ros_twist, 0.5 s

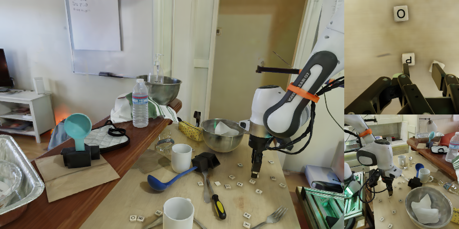R 281 -194 29, -2 1 -100, 5 100 0, 38. Camera 402 592 527, 26 -90 -35, -96 -29 4

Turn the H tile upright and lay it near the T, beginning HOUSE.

twist: {linear: {x: 0.088, y: 0.070, z: -0.041}, angular: {x: -0.01, y: -0.01, z: -0.21}}
gripper: {position: 0.038}
